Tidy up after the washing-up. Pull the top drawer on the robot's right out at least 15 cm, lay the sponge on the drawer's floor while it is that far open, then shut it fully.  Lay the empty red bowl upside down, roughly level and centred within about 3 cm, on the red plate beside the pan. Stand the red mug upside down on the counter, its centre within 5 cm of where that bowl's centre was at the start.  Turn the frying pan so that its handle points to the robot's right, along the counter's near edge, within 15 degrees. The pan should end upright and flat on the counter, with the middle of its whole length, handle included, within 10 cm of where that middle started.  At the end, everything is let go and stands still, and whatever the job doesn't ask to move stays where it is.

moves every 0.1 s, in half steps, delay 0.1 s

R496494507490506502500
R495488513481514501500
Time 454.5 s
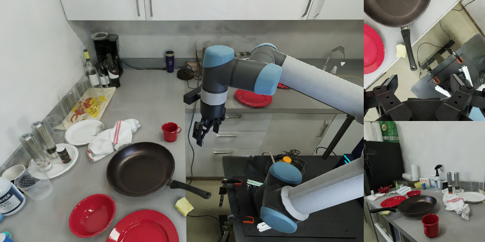C539 R525622374499600499567502574085

R491482522470522505500
R488478527460528506500
R484476530456534511500
R482474534452536513500
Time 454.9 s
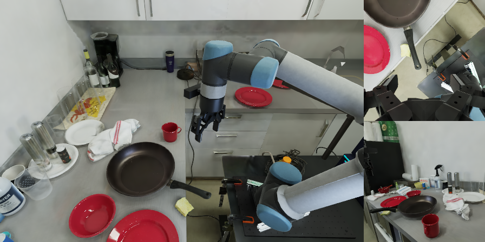C539 R524620376496599487573512567085

R480472533452538518500
R480472534453538520500
R480472534454540523500
R479470536455540526500
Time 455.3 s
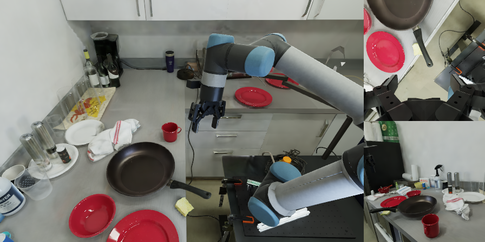C539 R521616380485594469581530551085

R479470536457542529500
R479470536459542530500
R480472534463542532500
R481472535464542533500
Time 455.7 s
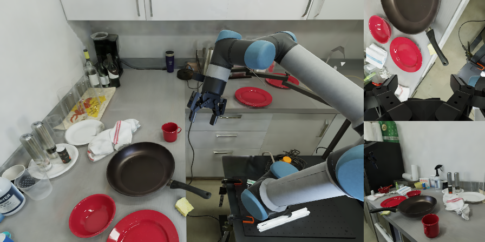C539 R519613385468584457583547530085

R481474535467542537500
R481474535469542538500
R481474535472544540500
R479472536472544540500
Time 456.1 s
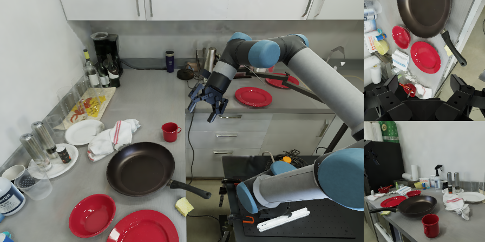C539 R516609389448572454578562508085

R480472537476544542500
R479472539478544542500
R479472541479544543500
R480472542481544544500
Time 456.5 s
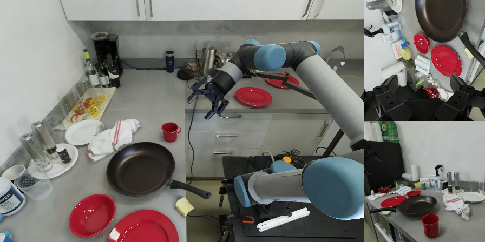C539 R514605393429557459566574488085

R480472542483544545500
R479472543485544546500
R479470543486542549500
R478470545486542549500
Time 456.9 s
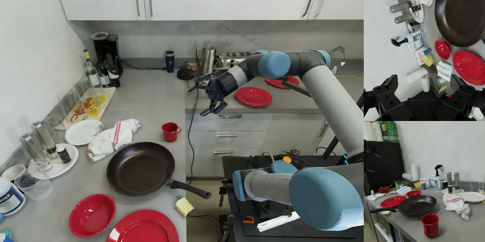C539 R511601398413539470548584473085

R479468548487540550500
R480468551488538553500
R478464554488536553500
R477462556489534555500
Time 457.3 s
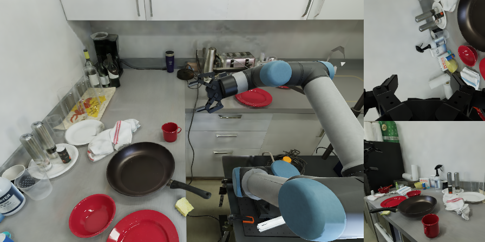C539 R509598403404521482527589464085

R476460558489532555500
R477458560488530557500
R476458562486528556500
R475456564484528555500
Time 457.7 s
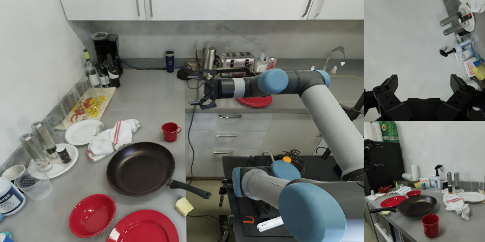C539 R506592410400498495500591458085

R480468551487520543500
R486482535490514528500
R493494521493508517500
R496500512496504507500
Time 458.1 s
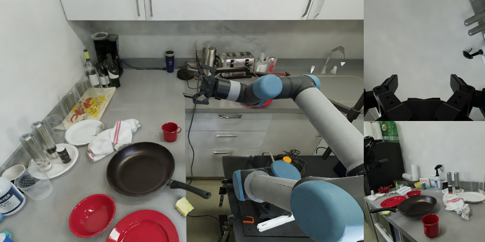C539 R503587417403478505478586454085

R499504506
R498506504
R499506502
R500506500
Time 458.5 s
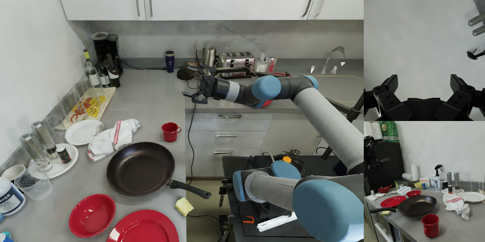C539 R503587417403477506477586454085

hold
hold
hold
hold
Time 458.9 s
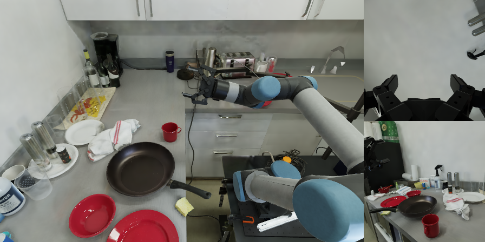C539 R503588417403477506477585454085

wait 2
R500498504497502501500
R500500521489502503500
R503504547477506506500
R506510578460508511500
R510518614445512514500
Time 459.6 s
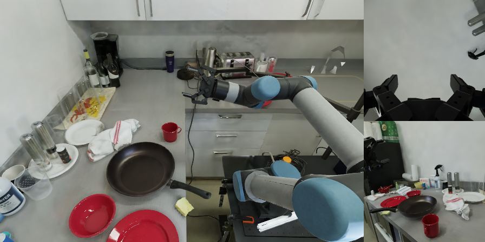C539 R503588420403476508475582449085

R517528647429516519500
R526544679414520525500
R535560704402522532500
R547580728391526540500
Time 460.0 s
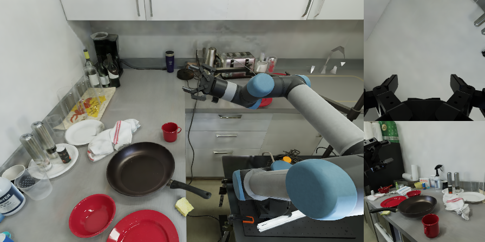C539 R505592438406473522465561429085

R561604745383530547500
R552588693408524537500
R565610697403528542500
R579632702398532548500
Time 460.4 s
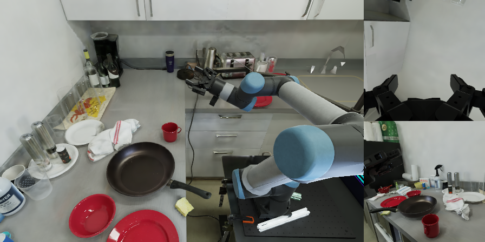C539 R512602464415472544450519415085

R566612662419526538500
R584640675409532547500
R602666680404536553500
R583640643423530543500
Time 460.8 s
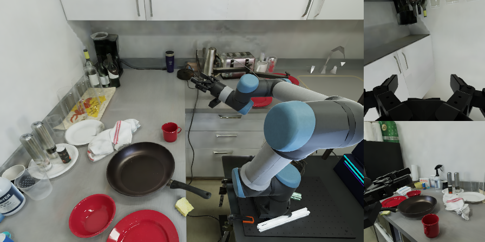C539 R521617485426478564440477423085

R601670651414538552500
R618696648410544559500
R598662615427538548500
R616690614424546555500
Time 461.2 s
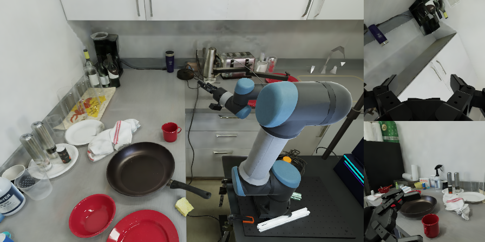C539 R533637504441490580439440448085

R630710605422552558500
R606672578437542546500
R620694572434548551500
R629708559435554554500
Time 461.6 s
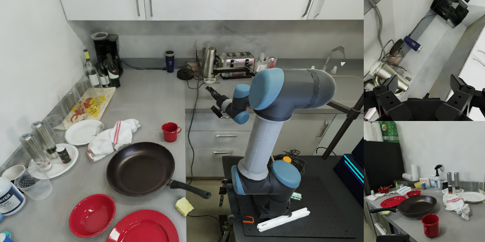C539 R546659515458504591448417479085

R641726550433560558500
R614682533446550546500
R614684520449552545500
R610678506453552543500
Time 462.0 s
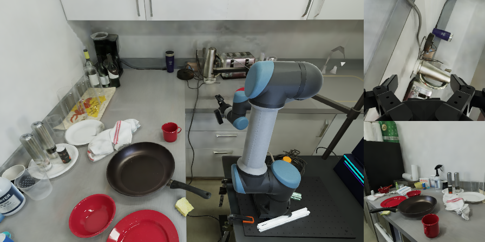C539 R561682521476520595467406511085

R611678495455554542500
R609672487459554539500
R596654481464550533500
R578626480471542525500
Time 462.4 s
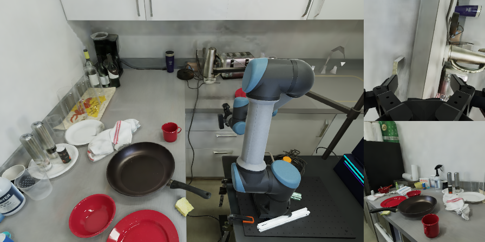C539 R574703521492534594488406533085

R557592482479530518500
R536562487487520511500
R523536492492512507500
R512522495495506504500
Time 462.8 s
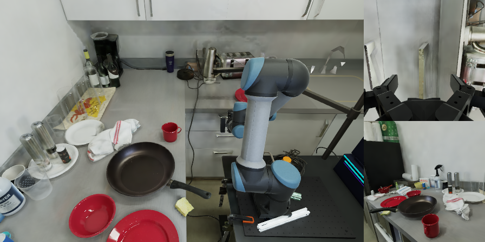C539 R581713519500541591499409541085

R506512497
R504508497
R503506499
R501506498
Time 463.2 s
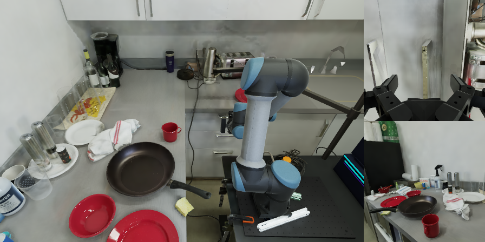C539 R581714519501542591501409542085

R501504498
hold
hold
hold
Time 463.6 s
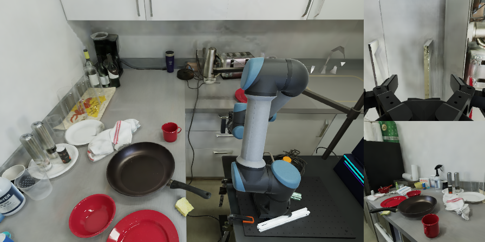C539 R581714519501542591501409542085

hold
R498502512501500498460
R500506522501500498460
R499506524501500498460
R498506530
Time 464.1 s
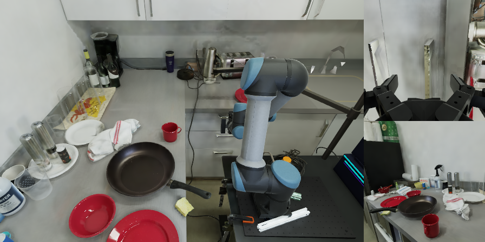C539 R582715520501543590501410543071

R496506534500500500460
R496506534500500500468
R495506531500500500481
R495506531500500500481
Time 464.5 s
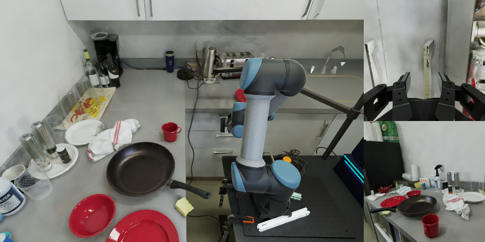C539 R582716523501543590501410543032

R496506529500500500494
R497506528
R496506525
R497506523
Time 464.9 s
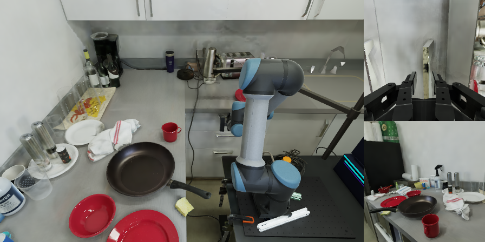C539 R581717526502543590501410543026

R496504520
R496504520
R497504519
R498502517
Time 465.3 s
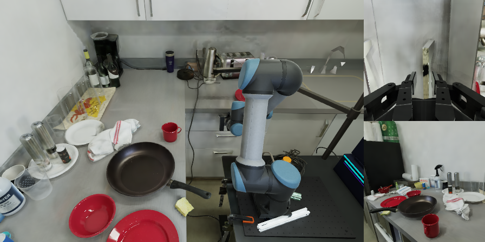C539 R581718528502543590501410543026

R496502516
R497502514
R497502514
R496500512
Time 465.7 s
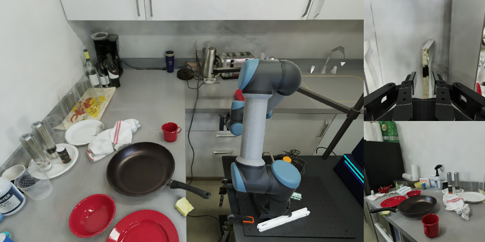C539 R581719529502543590501410543026

R496500512
R496500512
R496500512
R497500510
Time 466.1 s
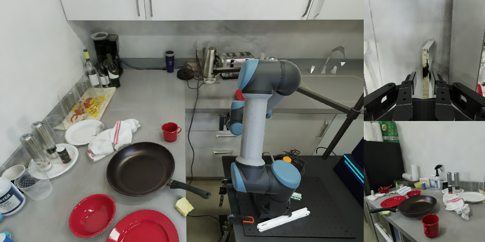C539 R581719530502543590501410543026

R497500510
R497500510
R496500512
R496500512
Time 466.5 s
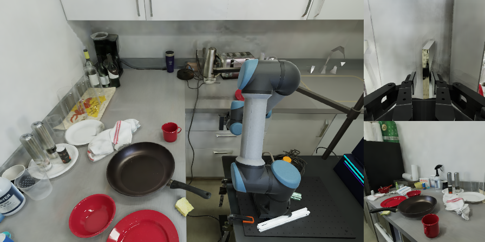C539 R581720531502543590501410543026

R496500512
R497500510
R496498507
R497498505
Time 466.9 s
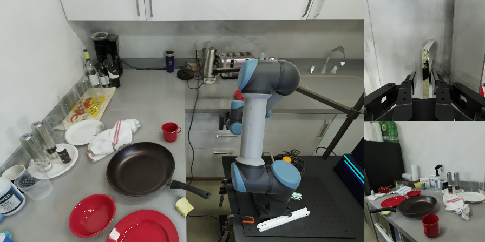C539 R581720532502543590501410543026

R497498505
R498498504
R498498504
hold
hold
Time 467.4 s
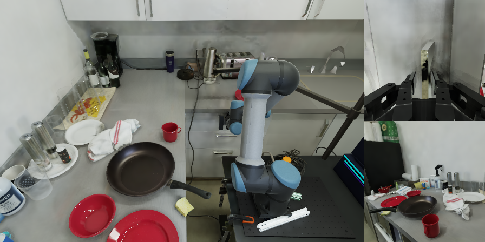C539 R581720533501543590501410543026

R500500500500500500473
R500500500500500500473
R501500498500500500473
hold
